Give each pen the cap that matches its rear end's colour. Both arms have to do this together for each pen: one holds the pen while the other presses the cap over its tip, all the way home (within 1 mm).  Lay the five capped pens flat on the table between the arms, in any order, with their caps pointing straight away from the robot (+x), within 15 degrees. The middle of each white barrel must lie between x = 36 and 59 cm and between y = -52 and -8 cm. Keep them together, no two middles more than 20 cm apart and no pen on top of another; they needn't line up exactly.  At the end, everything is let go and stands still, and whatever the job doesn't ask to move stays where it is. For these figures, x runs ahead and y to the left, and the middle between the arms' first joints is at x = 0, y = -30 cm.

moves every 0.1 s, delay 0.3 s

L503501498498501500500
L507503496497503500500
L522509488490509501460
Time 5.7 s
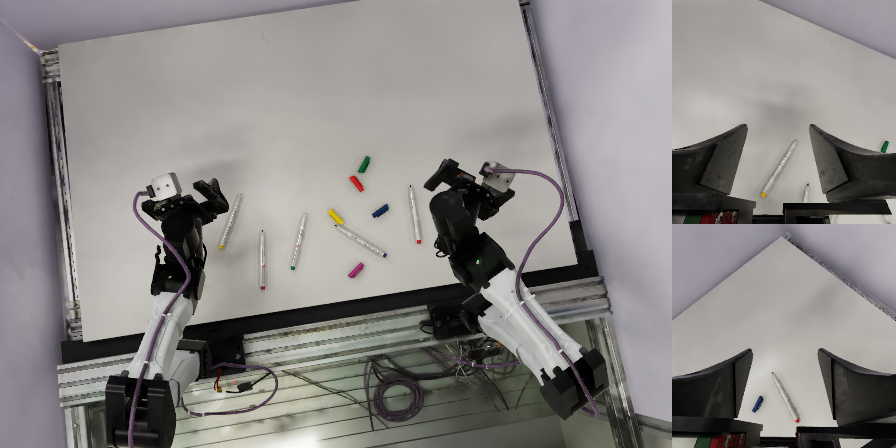C580 R565799336531535588590519461086 L427814331483538591591471529085

L537512482485514502460
L556517472477521503463
L567517467471525505489
L572521461467527507493
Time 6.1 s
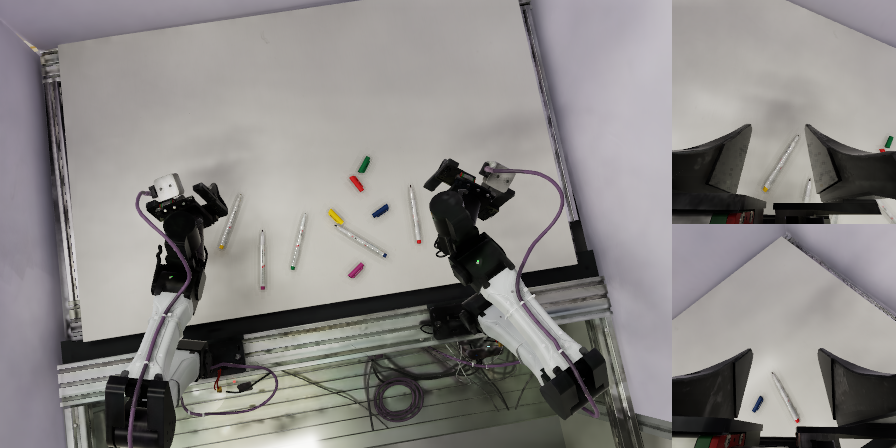C580 R565799336531535588590519461086 L430819328487546588593475527047

L574530455462527509500
L570537449460525512500
L567537447461523514500
L556529453466518514500
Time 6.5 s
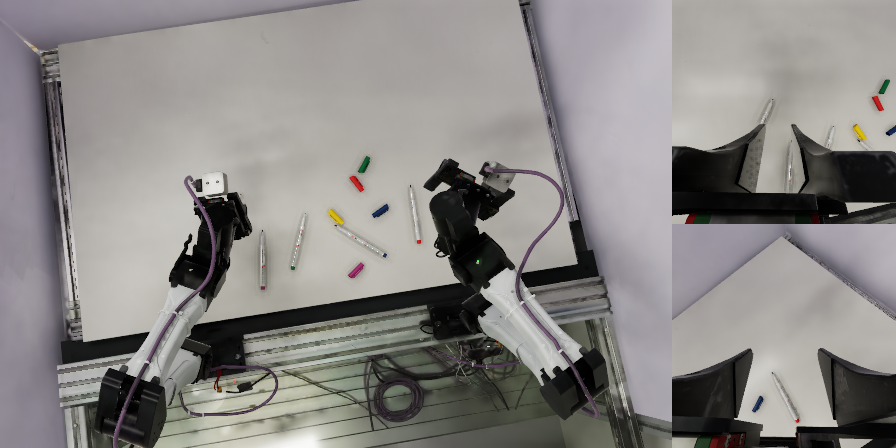C580 R565799336531535588590519461086 L453824320506567574599485505037

L546522459472514513500
L527512470480508509500
L514505479487504506500
L504500486492501503500
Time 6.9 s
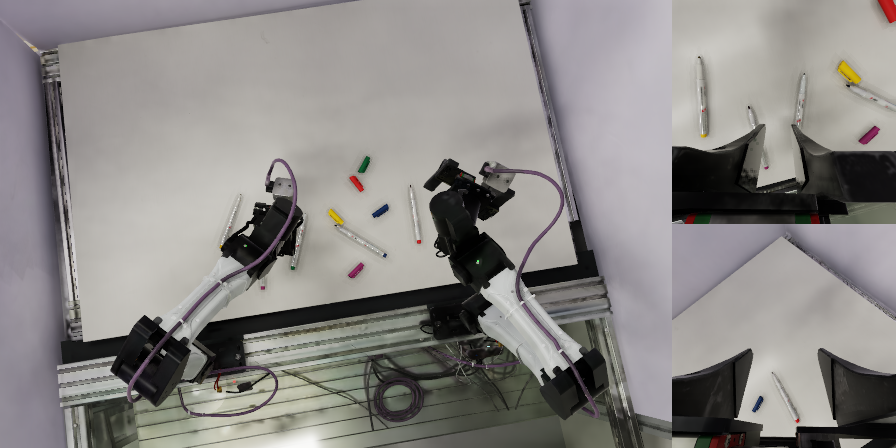C580 R565799336531535588590519461086 L475835307509590543599498484037

L502497492495500501500
L503497495497500500500
L504497496
L505496497
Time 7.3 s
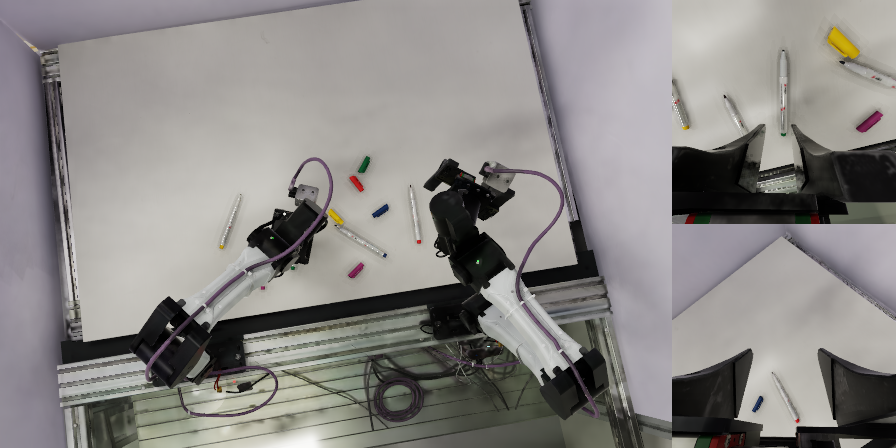C580 R565799336531535588590519461086 L477837303506594535598501481037

L505496497
L504497498
L502499498
L500500499
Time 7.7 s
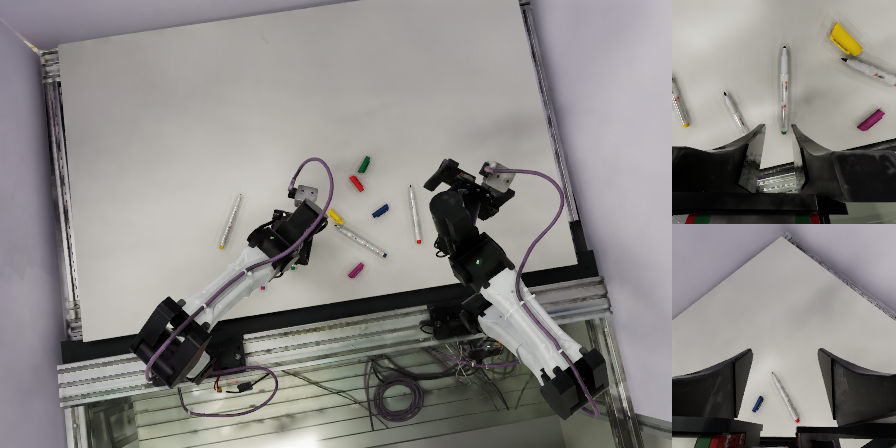C580 R565799336531535588590519461086 L477837302505594534598501481037

hold
hold
hold
hold
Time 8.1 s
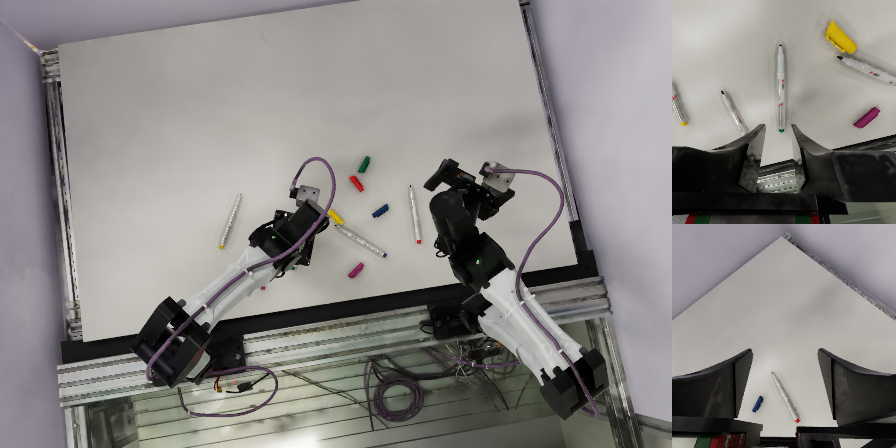C580 R565799336531535588590519461086 L478836302506594532598501481037

L502504506500500500490
L504508511500500500490
L506515518500501500493
L507520523
L506520521503501499500
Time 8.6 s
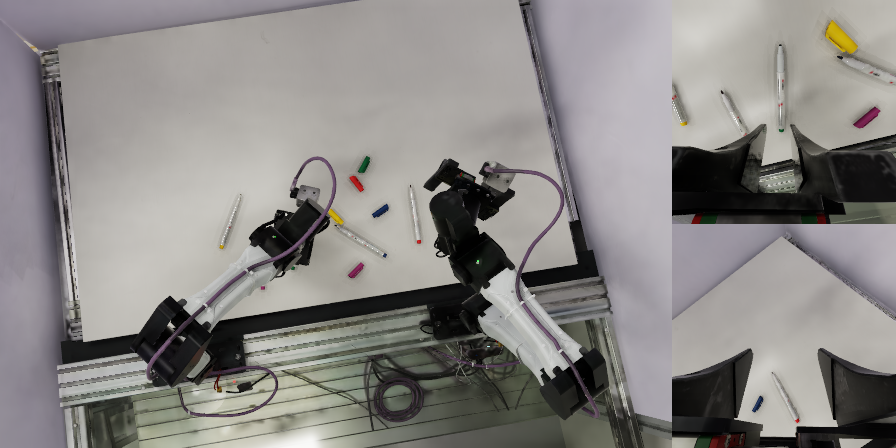C580 R565799336531535588590519461086 L478837302505595532598501481028

L505517518504501498500
L503513513504501498500
L501512509504502498500
L498515505502501499500
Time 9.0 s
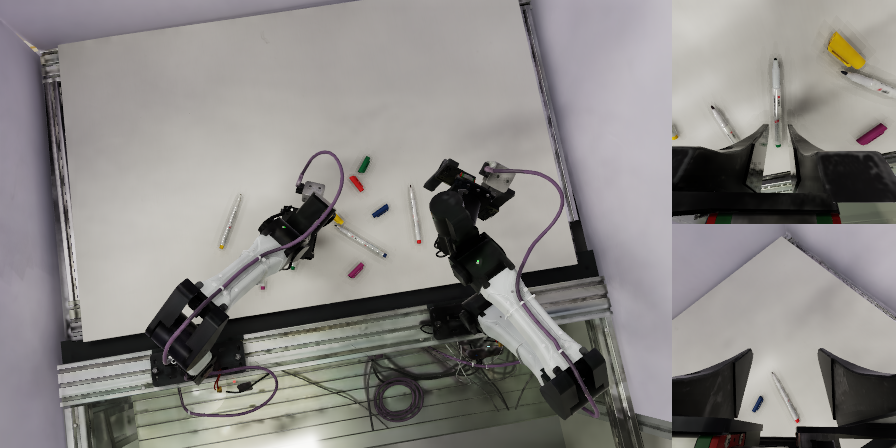C580 R565799336531535588590519461086 L480844305504595529598502481027

L496518502
L494517501
L494514501
L494512500
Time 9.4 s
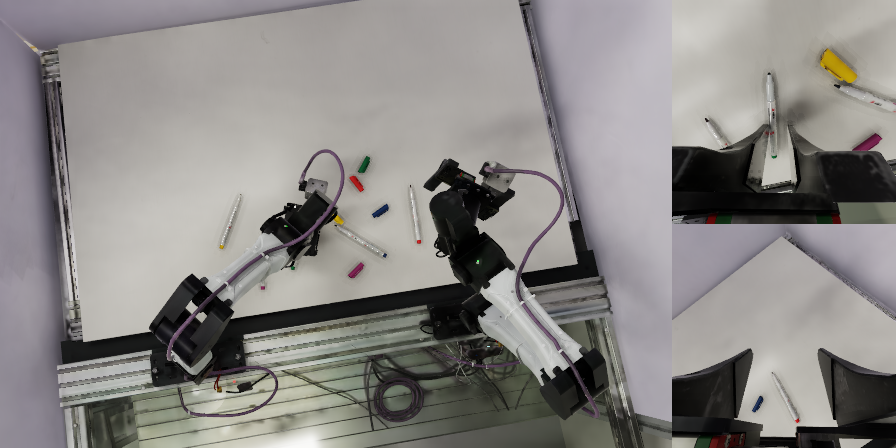C580 R565799336531535588590519461086 L482846307506595532598500481027

L494512500
L494512500
L494512500
L494512500501501501472
L494512500501501501472
L492512499501501501483
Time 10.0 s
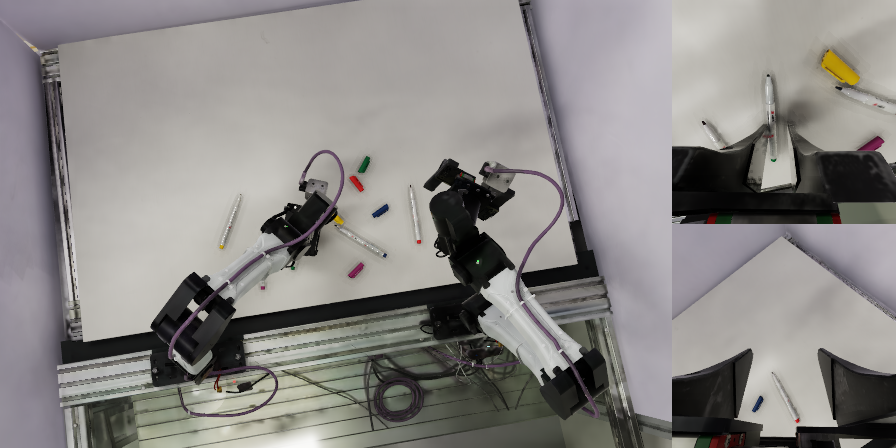C580 R565799336531535588590519461086 L482846307506595532598500481027

L489510499500501502491
L489509499500500502491
L491509498499501503491
L491509498
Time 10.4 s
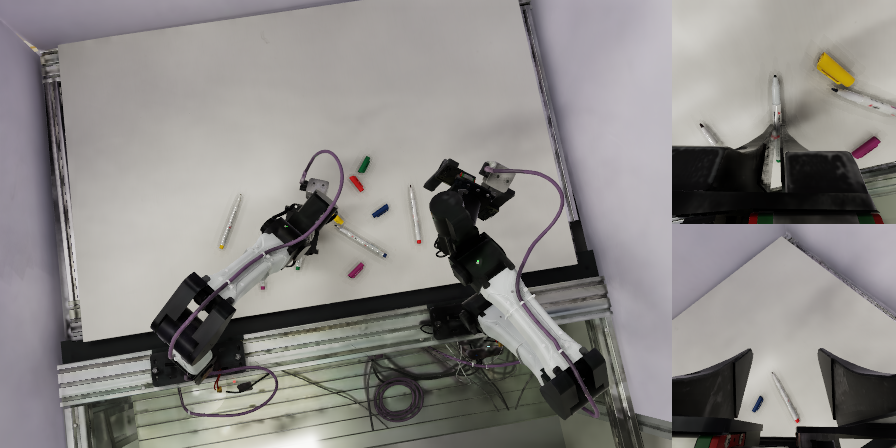C580 R565799336531535588590519461086 L483846308508594533598498480009

L491509498
L491509498
L491509498
L491509498
L491509498
L491509498
L491509498
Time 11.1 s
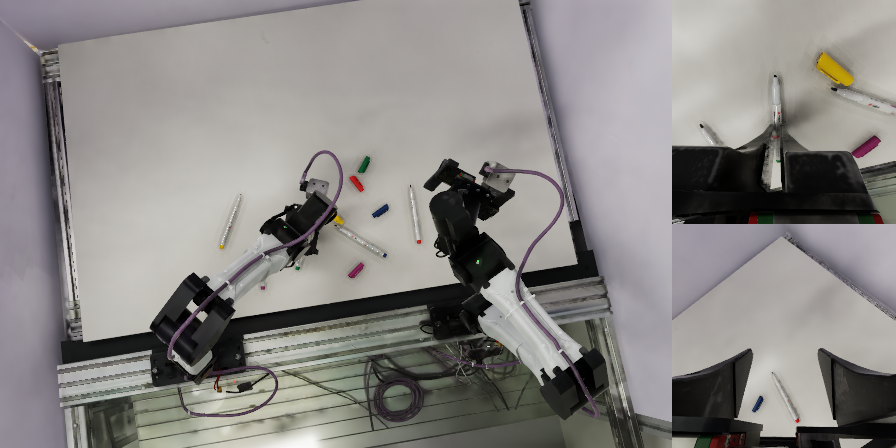C580 R565799336531535588590519461086 L483846308508594533598498480009

L491509498
L491509498
L491509498
L491509498
L491509498
L491509498
L491509498
R498501501499497500500 L491505498
R497502501498494500500 L491500498
R489508503493481501460 L491494498
R482511505489469501460 L491488498
R471515508484452500460 L491480498
R458518510481437499483 L491473498
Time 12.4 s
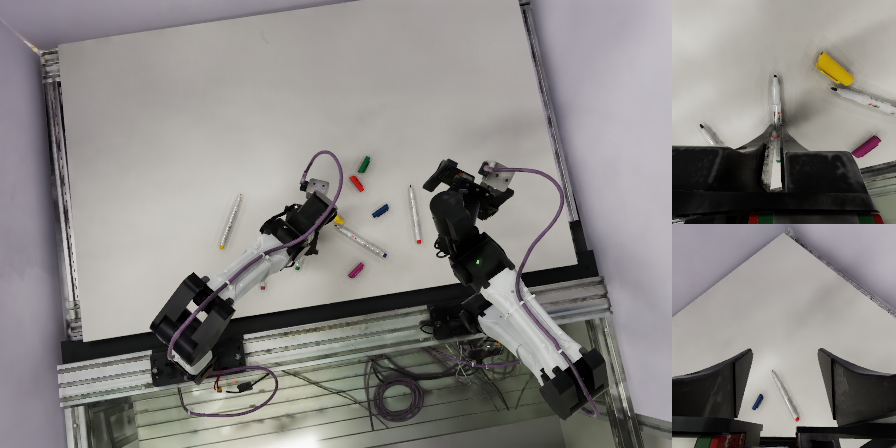C580 R564800336528537589591519463080 L483846308509594533598498479009

R447520510479426495488 L494463499500500500491
R440516510479419494500 L498455502502499497491
R437510507482416491500 L500458496502497489491
R440508504485415490500 L502465489500495482491
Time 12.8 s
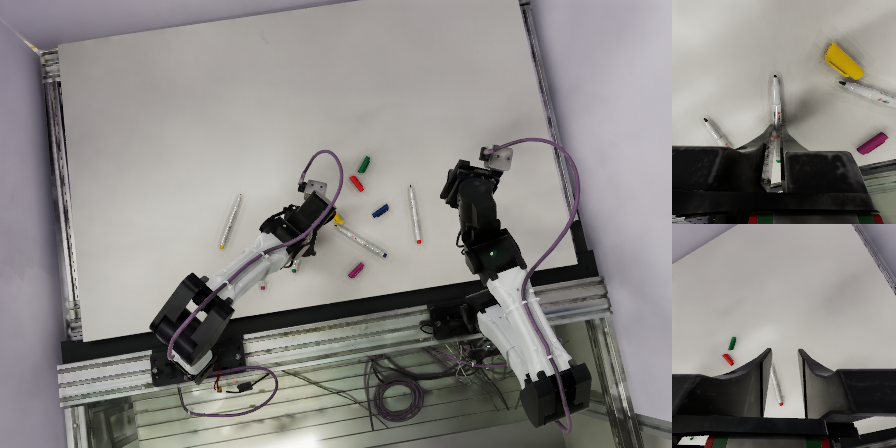C580 R563808338499554584599515491032 L481845306505595530598501480009

R447507501490417487500 L503474477497492471491
R454510499492419485500 L504482469494490463491
R456515494494420481500 L510483466495488455491
R459516492496420479500 L518478469497487450491
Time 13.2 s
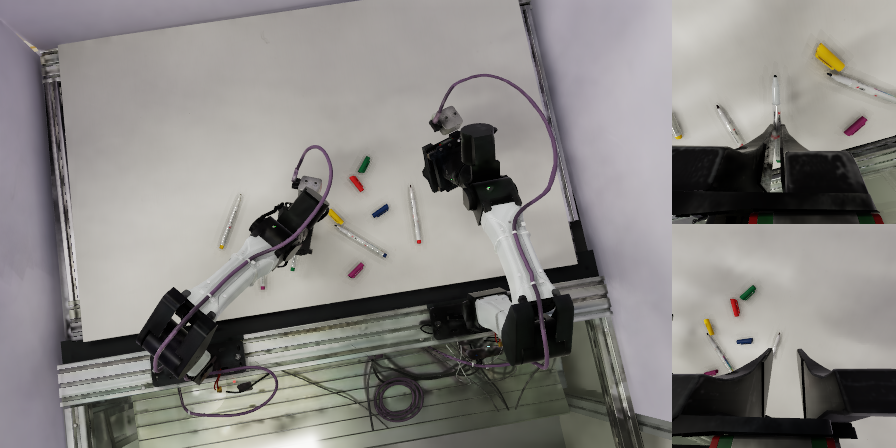C580 R547818344454578542577512562031 L480836304515594531598490483009

R464517492499422478500 L524474475500488450491
R470517494503424476500 L526472480502490452491
R476518496508426475500 L525472490504493461491
R479518499511427475500 L521473497504496470491
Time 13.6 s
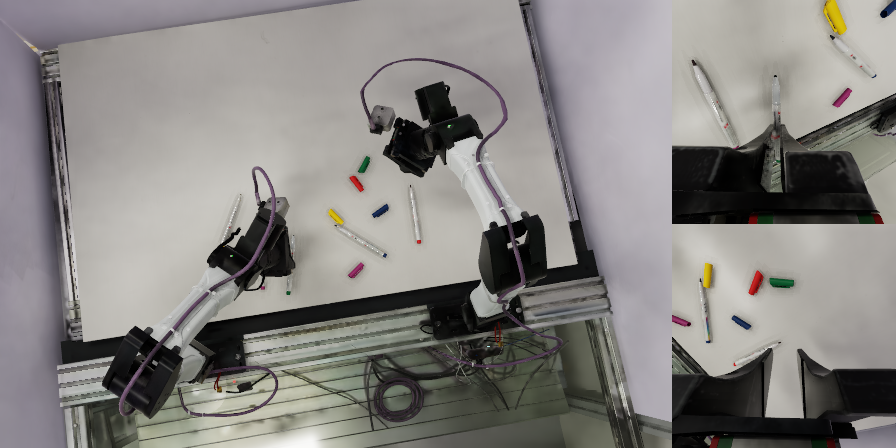C580 R532825347456590500516507598031 L477837291544585529589454500009

R480516503515430478500 L518474504504498479491
R481515508517433481500 L514477507504500486491
R485510510516445486500 L511482505504501490491
R488507512514455490500 L508486503503501493491
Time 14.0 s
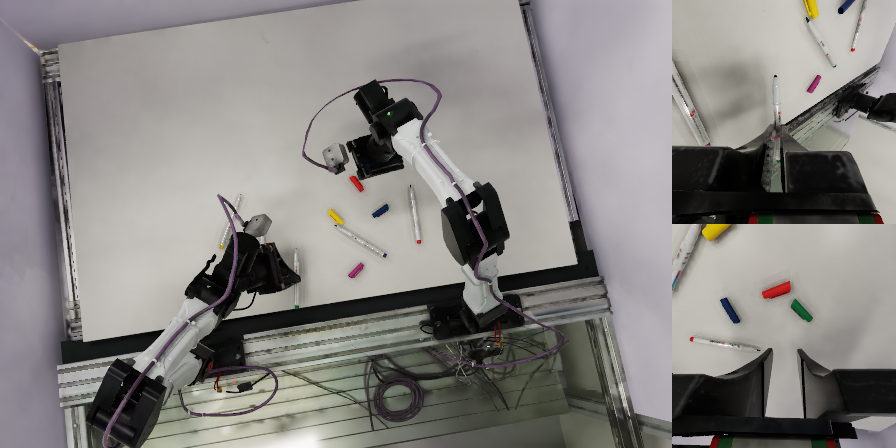C580 R521834346483598487449502586031 L481834287563570533573432506009

R494506509509471493500 L507488502503501494491
R497504506505481495500 L506489501503501494491
R498501502502489497500 L505490501503501495491
R498501499501493498500 L503493501502501497491
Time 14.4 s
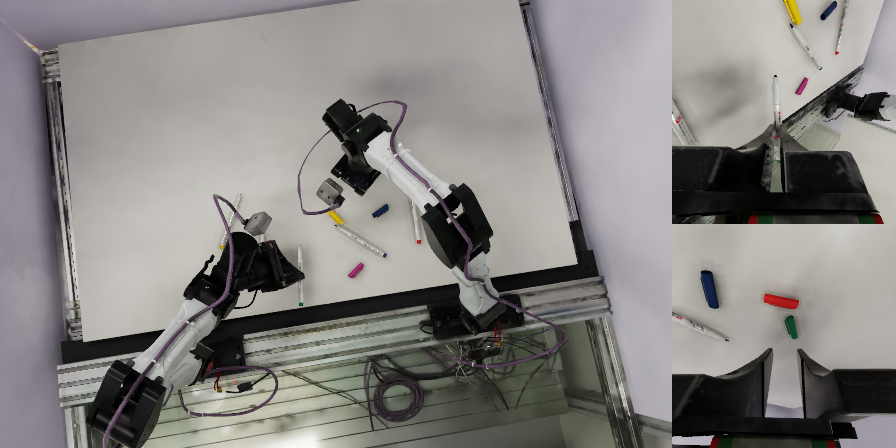C580 R517837348498600497416500555031 L482832288566567534570429506009

R498501497500495498500 L501496501
R499501496499496499500
R499501495499497499500
R500501496
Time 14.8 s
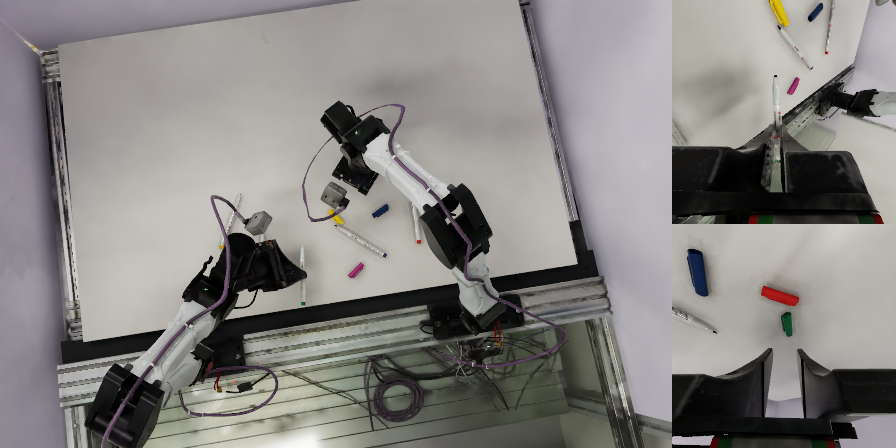C580 R517837350499600500413500549031 L484830288569563535567425503009

R501501497
hold
hold
hold
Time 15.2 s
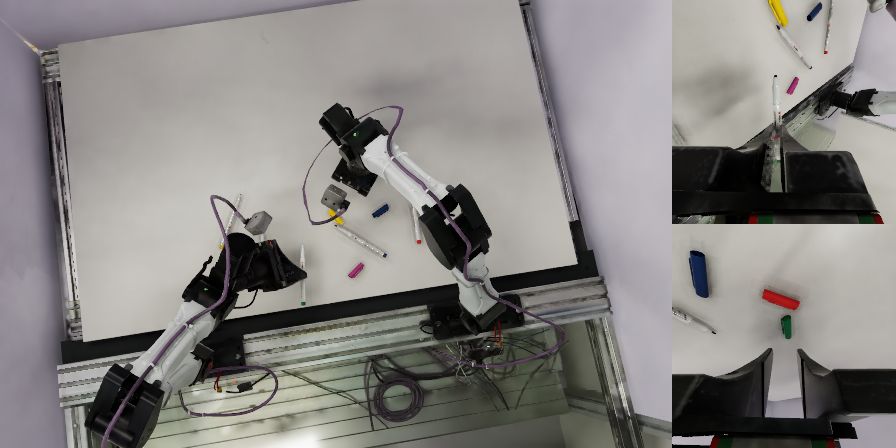C580 R516837349500600499411500546031 L484830288569563535566425503009

R500506499499499500500
R499512498499497500500
R498520497500497500500
R496526498500497500500
R495524500
R494519503
R495515505
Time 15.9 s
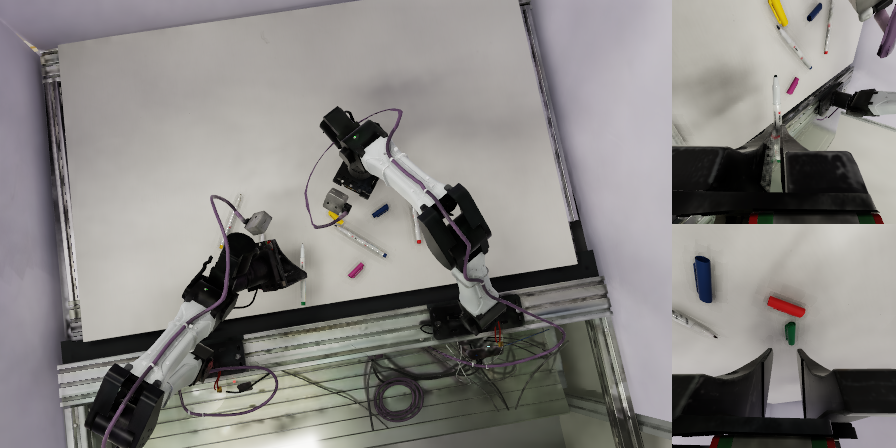C580 R517842347501600497410502544031 L484830288569563535567425503009

R496514505
R496514504
R497515503
R498514502
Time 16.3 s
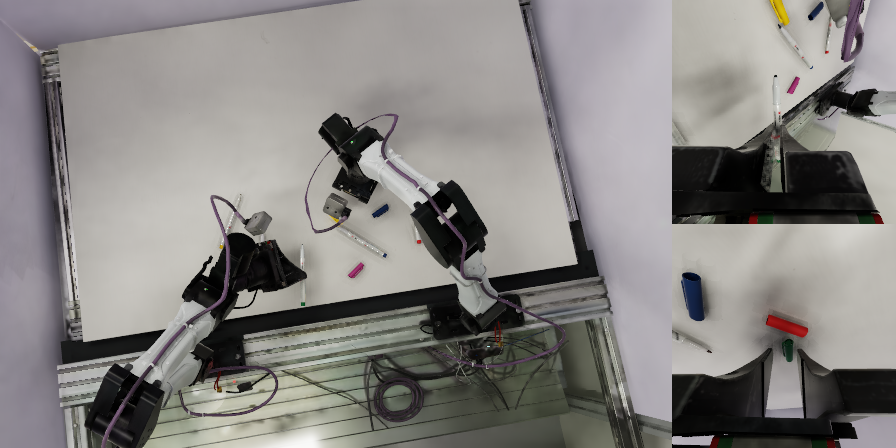C580 R517846347501600498410502543031 L483830288569564535567426504009

R499514501
R498514501
R499514501
R499514501
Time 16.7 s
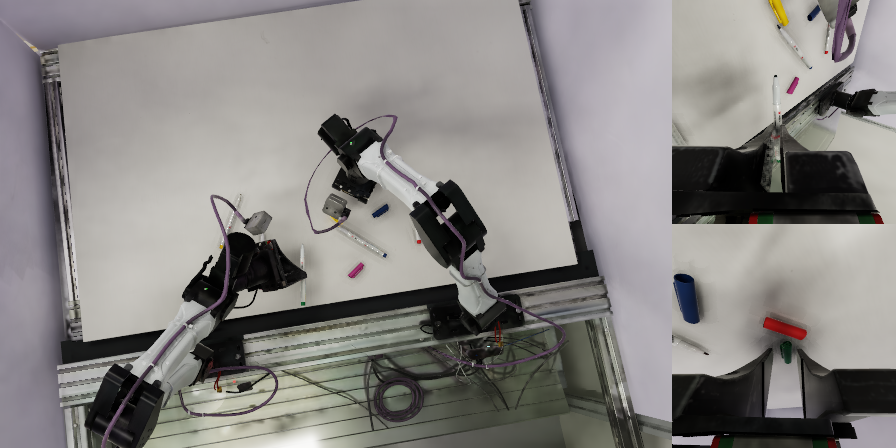C580 R516847347502600499410502543030 L483829288569563535567426503009

R499514501
R498514501500500501470
R498514501500500501470
R501513500499501500482
R504513497497501499487
R504513497497501499487
R504513497497501499487
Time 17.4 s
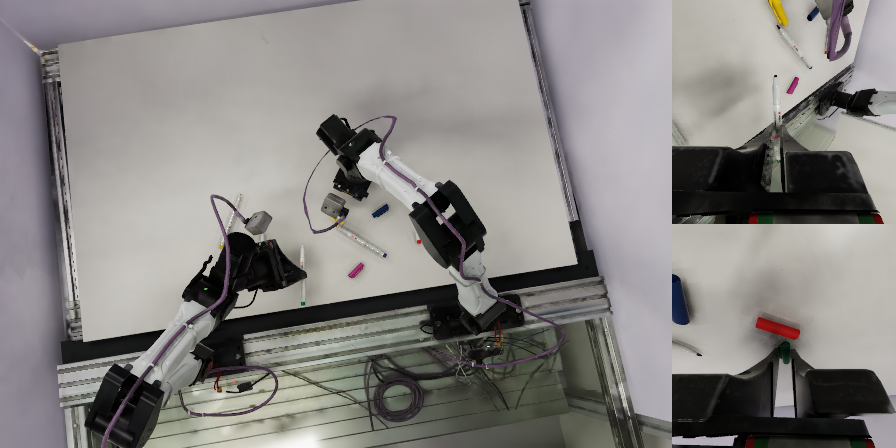C580 R515847348500600501409500542014 L483829288569563535567426503009

R504513497497501499490
R504513497497501499490
R504513497497501499490
R504513497497501499490
R504513497497501499490
R504513497497501499490
R504513497497501499490
R504513497497501499490
R504513497497501499490
R504513497497501499490
R504513497497501499490
R504513497497501499490
R504513497497501499490
R504513497497501499490
R504513497497501499490
R504508497497501499490
R504503497497501499490
R504497497497501499490
R503490497
R503483498
R503476498
R501467499498502500490
R499459502499504501490
R499462499498515498490 L501500500
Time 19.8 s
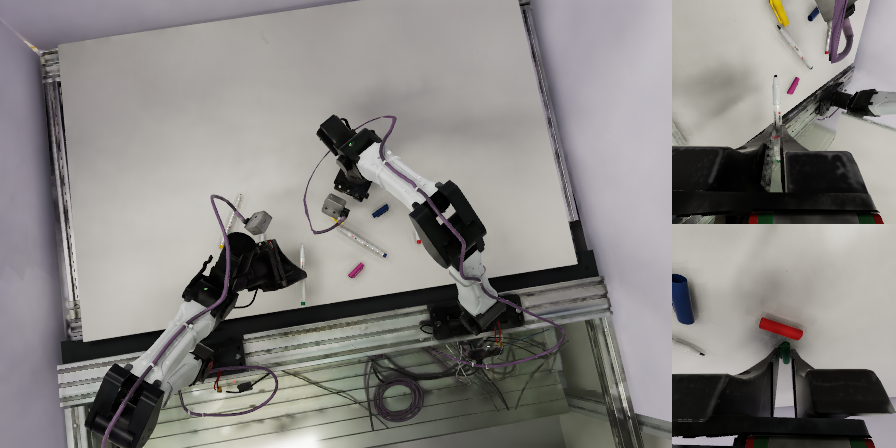C580 R516846347502600499409503542014 L483830288569564535567426503009

R500468494497526495490 L502500500
R501477486492543491490 L514500502
R504487478487555487490 L526499505
R506491472481565486490 L548498509
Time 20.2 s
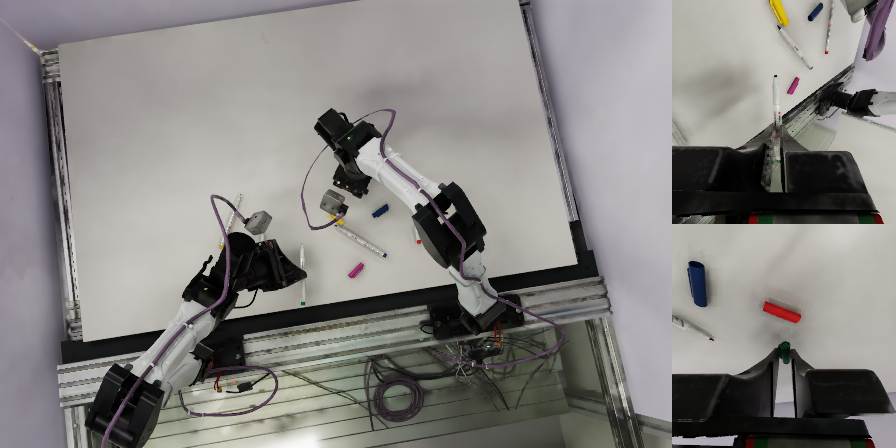C580 R515839348503600498411503546014 L483830288569564535567426503009

R509489467478571487490 L563495514501498497491
R509484463475574491490 L559492520502495496491
R509481462474575493490 L549491524503492496491
R508479464472576497490 L526490525503490496491
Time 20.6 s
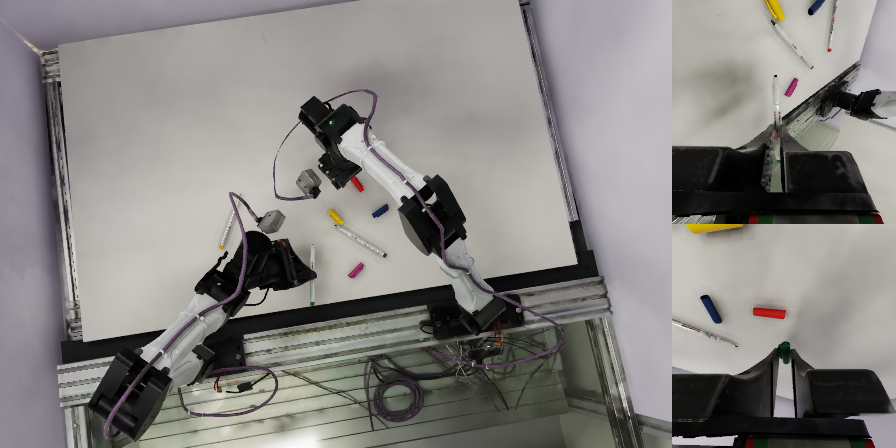C580 R512838346509598485447518583014 L494832288568567531570428502009

R502479468473576501490 L511491522502490496491
R495480470474576507490 L502494515501492497491
R490478471476575511490 L499496511500494497491
R481470482484575518490 L500496508500496498491
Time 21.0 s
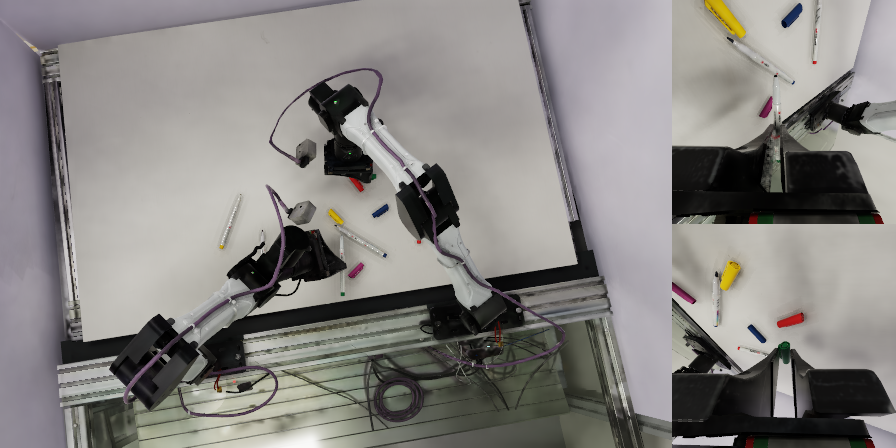C580 R516837338495592461511539591014 L505831294567565536569427504009

R474465494492575522490 L501496506500497498491
R463467505497572525490 L502496504500497498491
R454470514500568525490 L502497503500498498491
R444473522503554523490 L502497502500498498491
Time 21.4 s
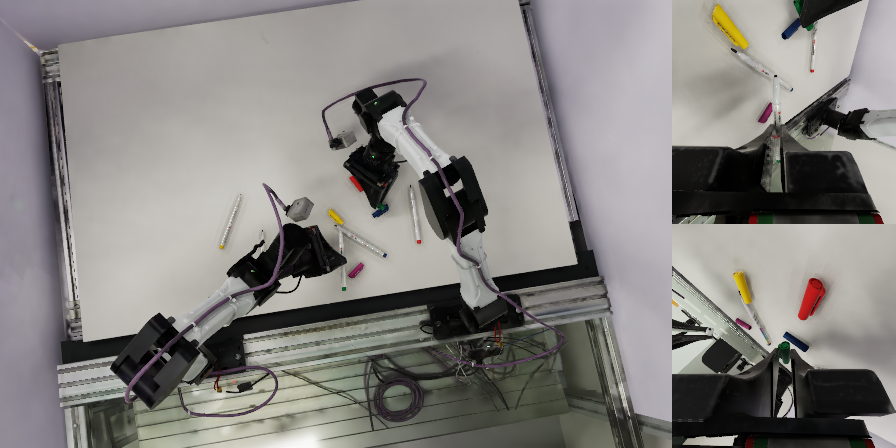C580 R521838324463581455564558551014 L504831296566565538568427506009

R439474525504541521490 L502497502
R444473523505523517490 L502497502
R454473514505511514490 L502498502
R470474511504505511490
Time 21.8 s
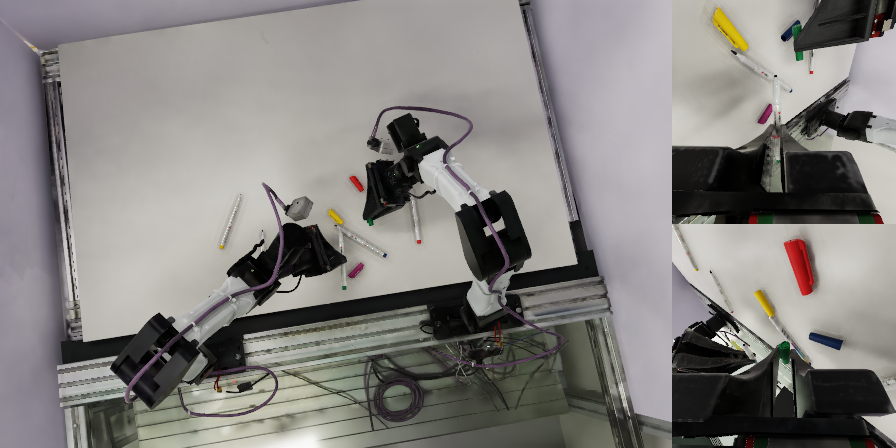C580 R515837320438576481576564512014 L504830296566565538568427506009

R481476509504503509490
R487478508504502508490
R489479507504501508490
R490479506504500507490 L499502499
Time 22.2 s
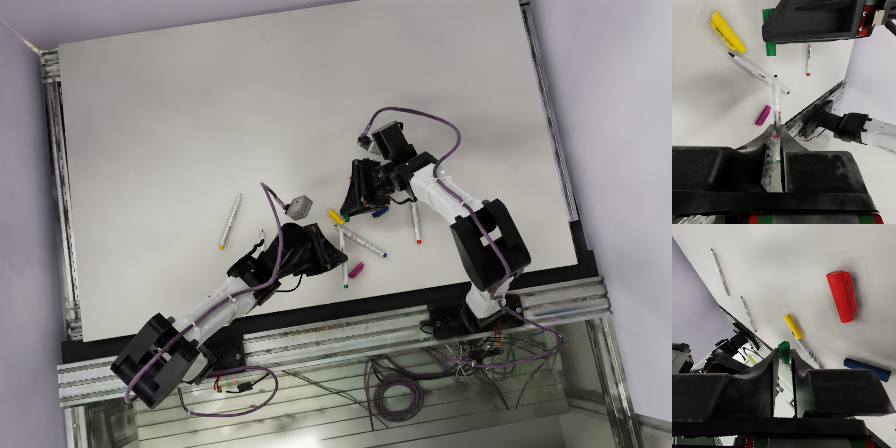C580 R504836322431572490572569504014 L505829297567563539567426507009

R491479505503500507490 L499502499
R491479505503500507490 L499501499
R492480505504500507490 L499501499
R493484505504500505490 L499501499
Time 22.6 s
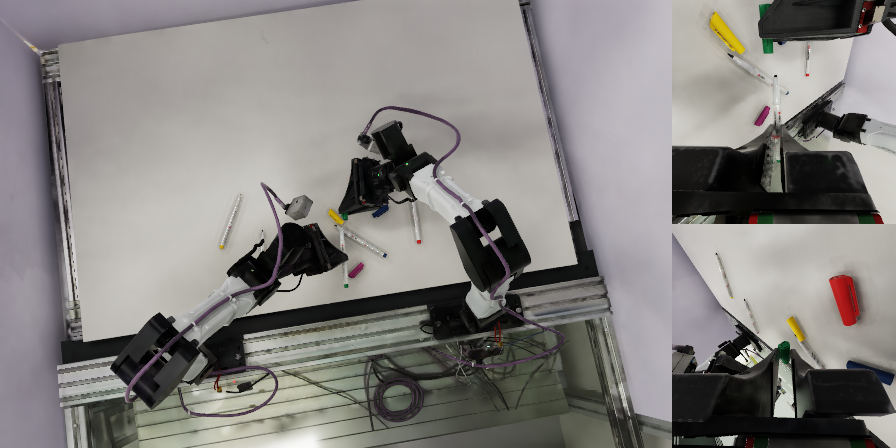C580 R504835323431571491571570503014 L505829297567563539566426507009

R495490504502499503490 L499501499
R497497502 L499501499
R499500502 L499501499
R500501502 L499501499
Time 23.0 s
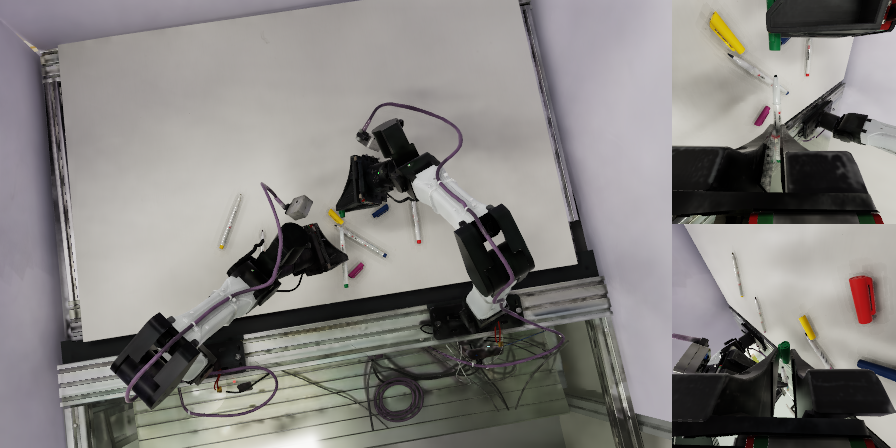C580 R502831323427568494567574505014 L505829297567563539566426507009

R500503501 L499501498
R501504500 L499501499
R502505499 L499501499
R502506498 L499501499
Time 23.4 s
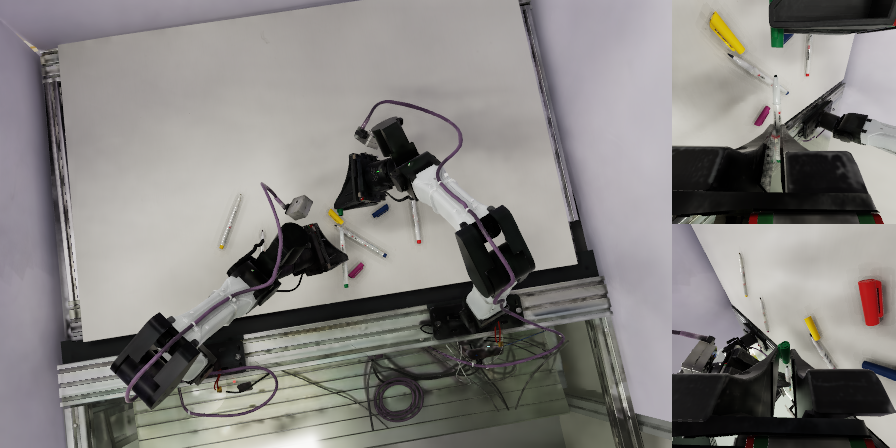C580 R501829324426567494566574506014 L505829297567563539566426507009

R502505498 L499501499
R501504499
R501502500 L499501499
L499501499
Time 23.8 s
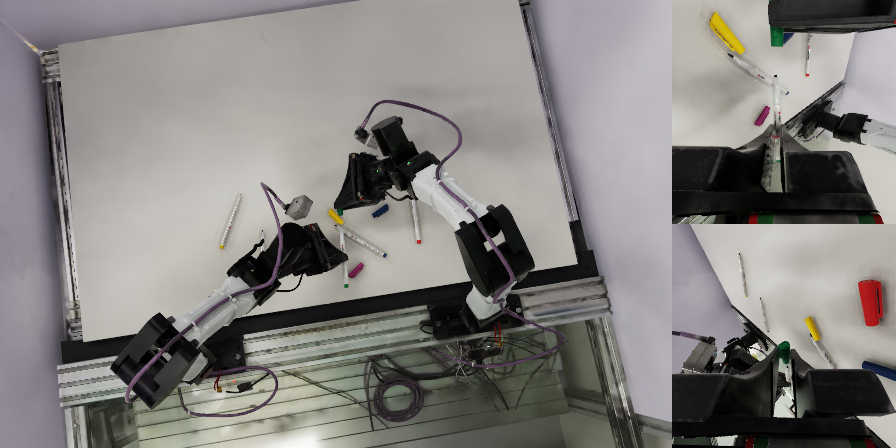C580 R501830324426567493567574505014 L505829297567563539566426507009

hold
hold
L499501499
R499500499 L499501500
